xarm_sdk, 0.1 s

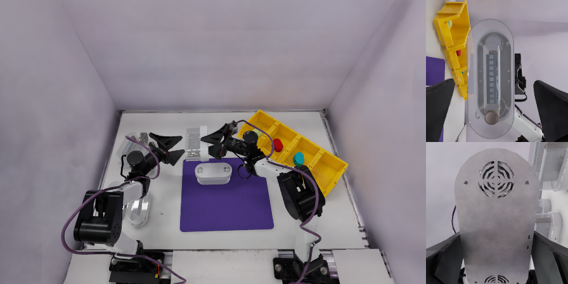R 417 67 207, 34 94 -3, -3 -2 -100, 70. L 407 169 209, 80 -60 -2, 2 0 100, 93. Camera -83 6 989, 55 3 -84, 4 -100 -1
right.set_servo_cartesian([417.2, 67.1, 207.5, -91.4, 1.2, -20.1])
right.set_gripper_position(631)
left.set_servo_cartesian([407.4, 169.4, 208.9, 91.0, 0.7, 53.3])
left.set_gripper_position(837)

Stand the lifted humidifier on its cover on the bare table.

right.set_gripper_position(268)
left.set_servo_cartesian([417.1, 148.9, 205.3, 91.5, 1.1, 54.4])
left.set_gripper_position(849)
